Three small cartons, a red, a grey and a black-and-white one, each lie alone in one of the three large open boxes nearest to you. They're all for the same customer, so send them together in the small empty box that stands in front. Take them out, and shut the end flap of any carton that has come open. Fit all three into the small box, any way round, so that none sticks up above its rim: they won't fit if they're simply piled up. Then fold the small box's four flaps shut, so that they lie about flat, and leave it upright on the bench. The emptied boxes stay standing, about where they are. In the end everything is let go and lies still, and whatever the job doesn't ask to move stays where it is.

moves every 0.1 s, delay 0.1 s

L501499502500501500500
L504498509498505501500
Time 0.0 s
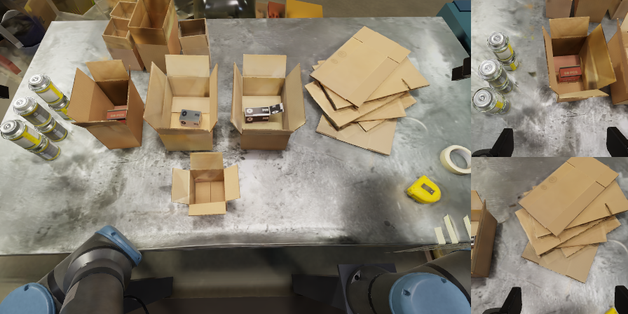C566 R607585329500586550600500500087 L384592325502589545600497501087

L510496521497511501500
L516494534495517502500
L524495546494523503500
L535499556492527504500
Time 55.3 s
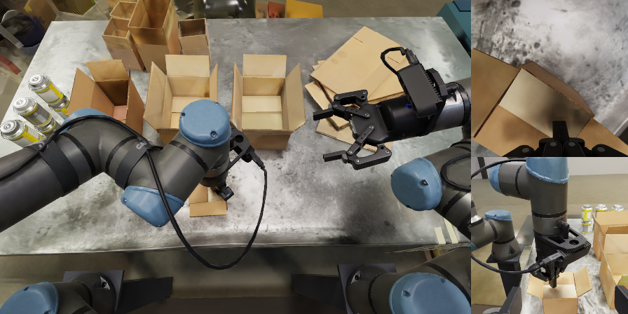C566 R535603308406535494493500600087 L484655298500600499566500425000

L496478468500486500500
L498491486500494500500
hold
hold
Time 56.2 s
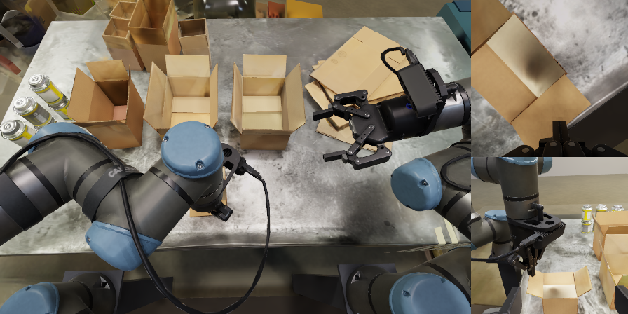C566 R535603308406535494493500600087 L482650284500600499581500441000

L497508486500494500500
L497508486500494500500
L498505490501496500500
L500507491501494500500
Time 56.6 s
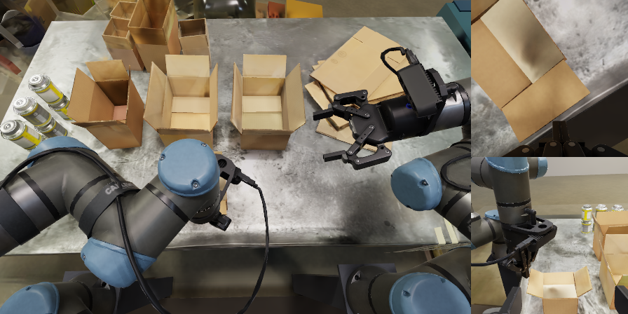C566 R535603308406535494493500600087 L480653279500600499585500447000

L501509491500492500500
L501511490500490500500
L501512494500494500500
L501514498
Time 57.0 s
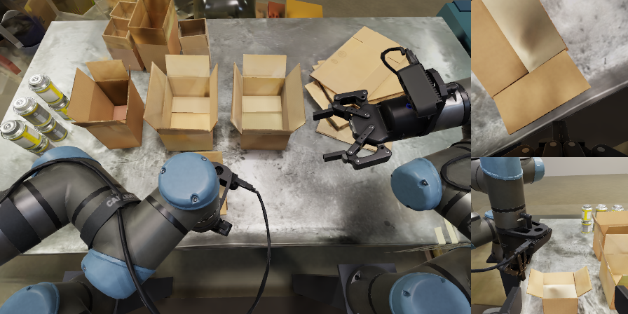C566 R535603308406535494493500600087 L481656276500600499590500456000

L500513500
L499509504
L499505508
L498494516
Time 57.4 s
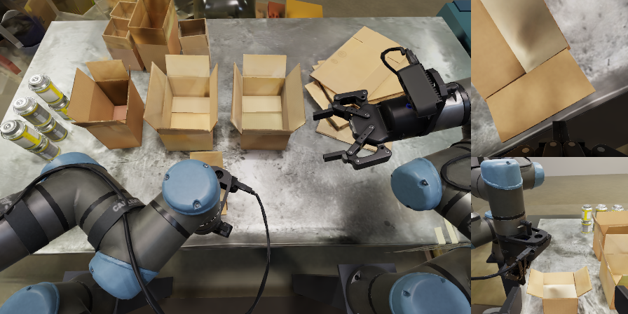C566 R535603308406535494493500600087 L481660276500600500590500457000

L498483521
L498482521
L499489518
L499495516
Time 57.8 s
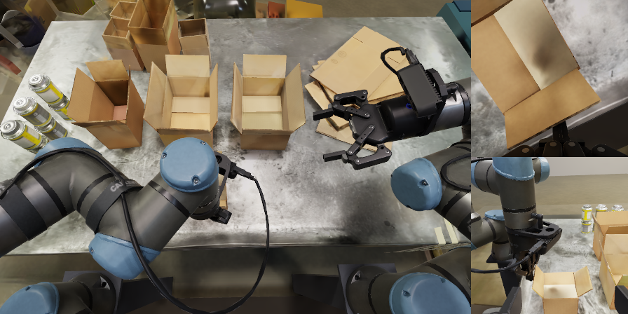C566 R535603308406535494493500600087 L480656283500600500590500457000

L498494517
L498495513
L499499512
L499504513
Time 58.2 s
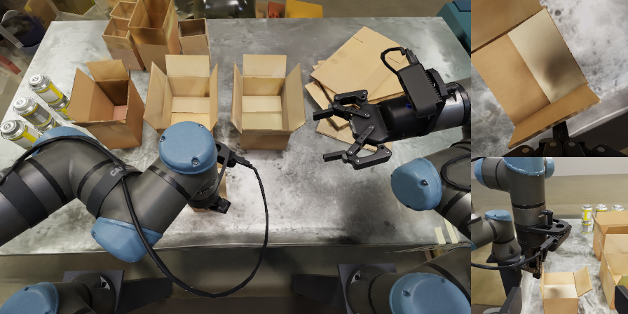C566 R535603308406535494493500600087 L480654288500600499590500457000

L499505516
L499504513
L499506512
L499509511
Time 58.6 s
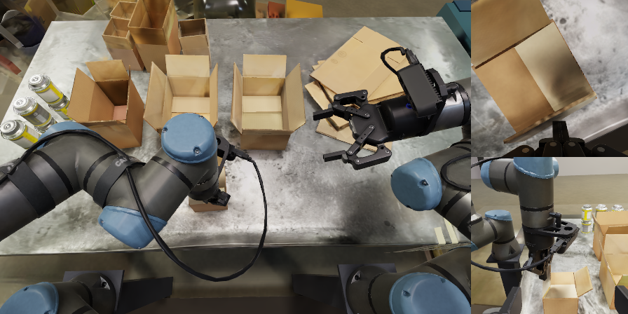C566 R535603308406535494493500600087 L479656293500600499590500457000

L499512512
L499509508
L499508506
L499508505
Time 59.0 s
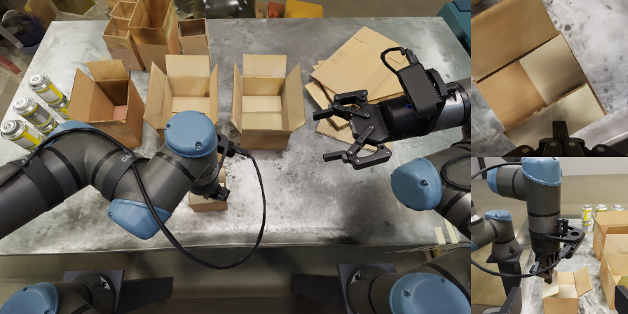C566 R535603308406535494493500600087 L479659296500600500590500457000

L499509504
L499506502
L500503500
hold
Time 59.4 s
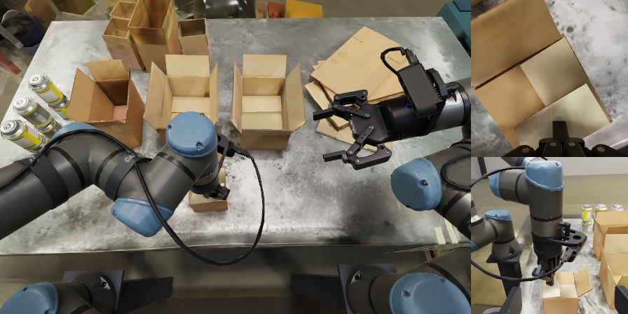C566 R535603308406535494493500600087 L479661297500600500590500457000

L498483517500492500500
L496465533500484500500
L495456550500477500500
L495461553500477500500
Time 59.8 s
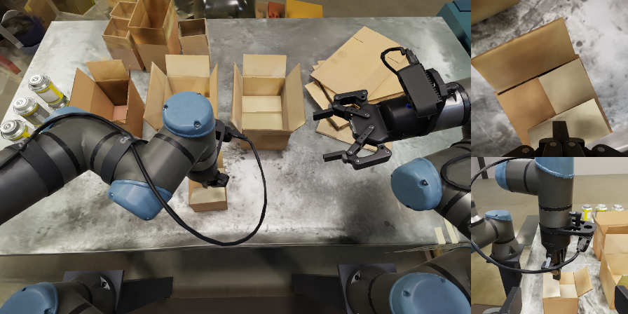C566 R535603308406535494493500600087 L478654305500600500595500468000

L496480541500482500500
L497495526500487500500
L499507515500490500500
L499506516500490500500
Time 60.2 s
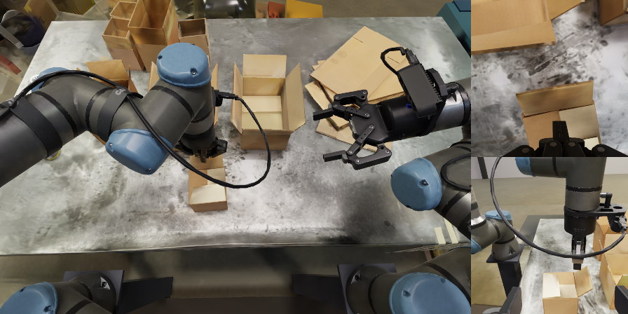C566 R535603308406535494493500600087 L477648319500600500600500491000

L499504513500492500500
L499504513500493500500
L499505514500494499500
L499506517500493499500
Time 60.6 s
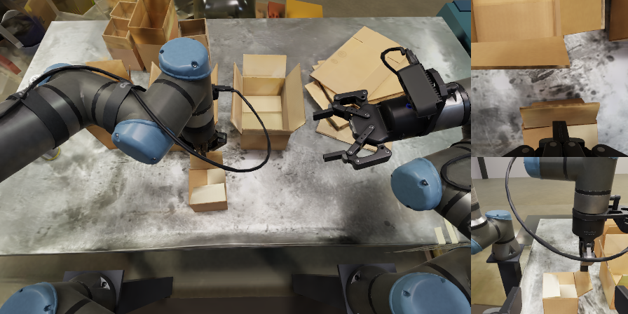C566 R535603308406535494493500600087 L477649323500600499600500500000

L499506516500493500500
L499505513500494500500
L499507512
L499509511
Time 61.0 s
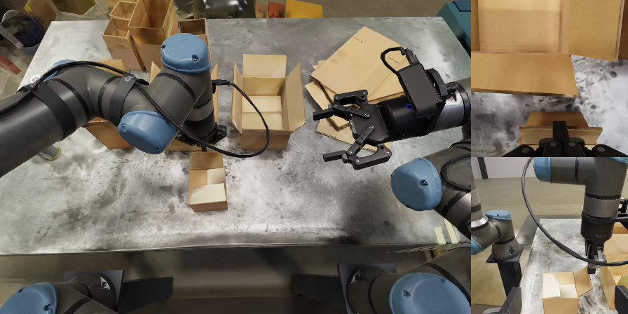C566 R535603308406535494493500600087 L477651328500600499600500507000

L499510511
L499512507
L500515503
L500514500
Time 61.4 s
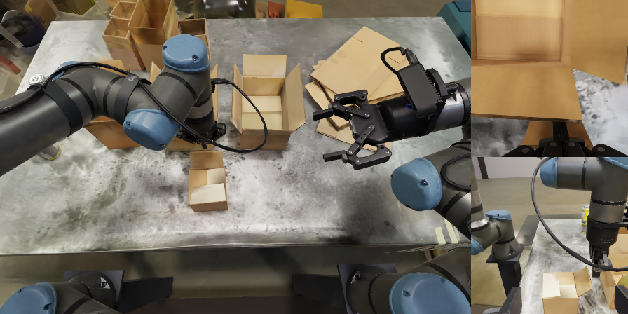C566 R535603308406535494493500600087 L477656331501600499600499508000

L500509496
L501505492
L502495485
L503486480
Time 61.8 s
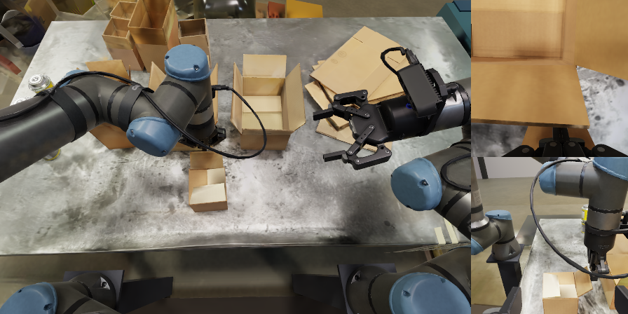C566 R535603308406535494493500600087 L477659329501600499600499508000

L502486479
L502492481
L502496483
L502496484
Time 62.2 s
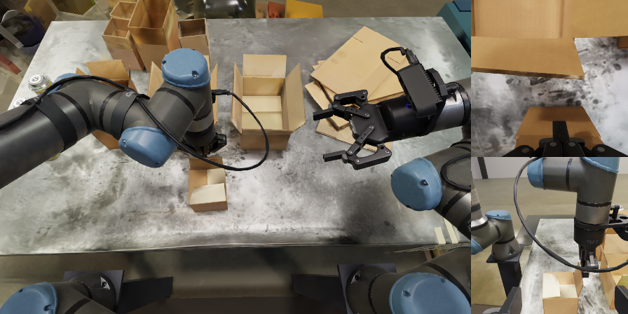C566 R535603308406535494493500600087 L477655322501600499600499508000

L502500485
L502503485
L502505484
L501503488
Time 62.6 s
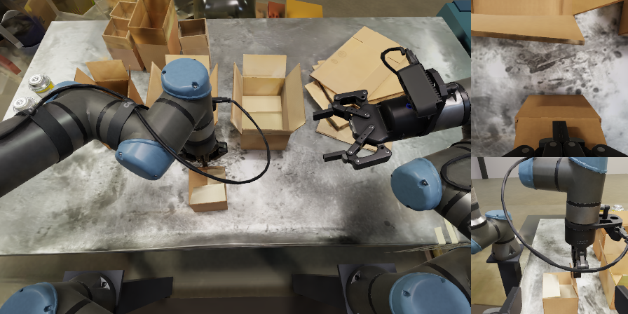C566 R535603308406535494493500600087 L478655317501600499600500508000

L501506489
L502509490
L502512488
L501508492
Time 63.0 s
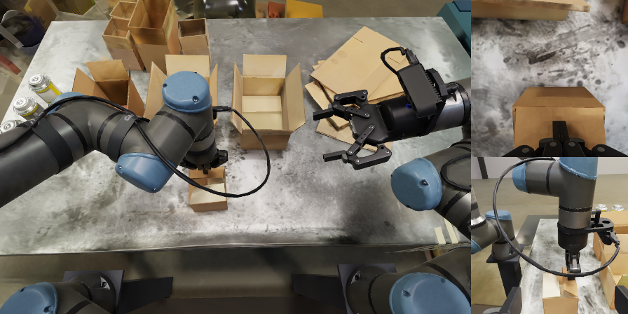C566 R535603308406535494493500600087 L478658312501600499600500508000

L501508494
L501509496
L501508497
L500506498
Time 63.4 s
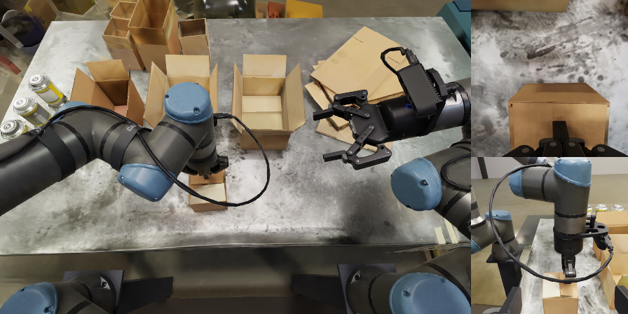C566 R535603308406535494493500600087 L478661310501600499600499508000

L501502499
L501502499
L484484495
L468467491
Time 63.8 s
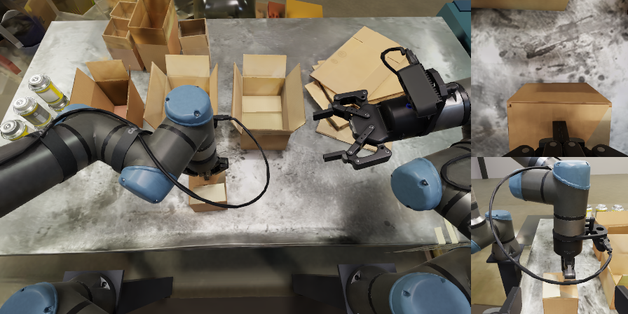C566 R535603308406535494493500600087 L478661310501600499600499508000

L455453488500500500540
L456453488501500500540
L456453488501500500540
L456452489501501500540
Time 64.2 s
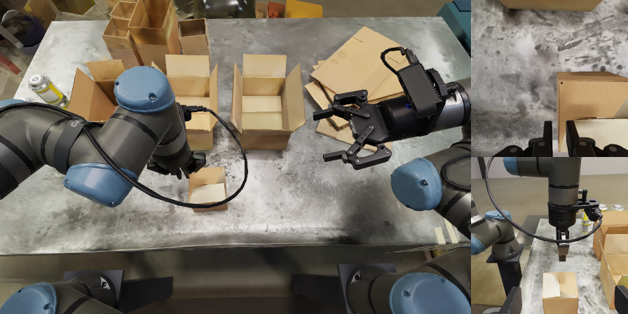C566 R535603308406535494493500600087 L463646306501600499600499508023

L456452489500501500540
L456452489500500500540
L472470493500500500532
L488487498500500501519
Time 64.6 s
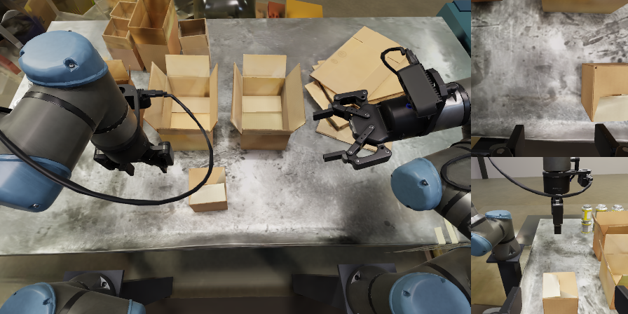C566 R535603308406535494493500600087 L447629302501600499600499508076

L500500500500500501505
hold
hold
hold
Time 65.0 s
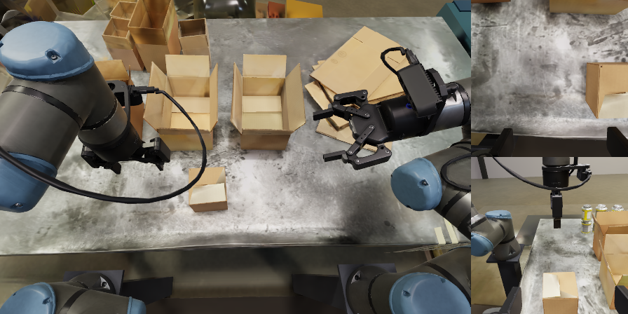C566 R535603308406535494493500600087 L446628302500600499600500508088

hold
hold
hold
hold
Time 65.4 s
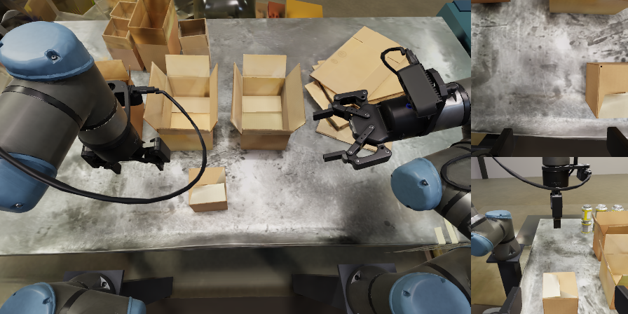C566 R535603308406535494493500600087 L446628302500600499600500508088

hold
hold
hold
hold
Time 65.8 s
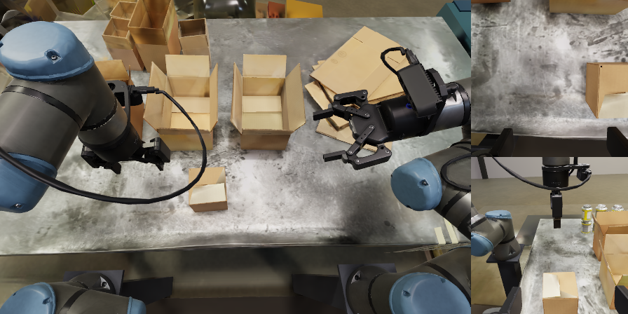C566 R535603308406535494493500600087 L446628302500600499600500508088

hold
hold
hold
hold
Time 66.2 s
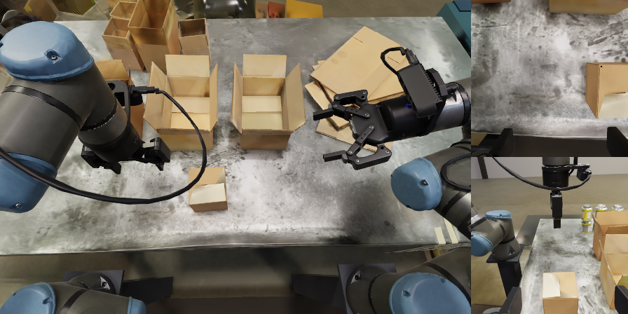C566 R535603308406535494493500600087 L446628302500600499600500508088

done
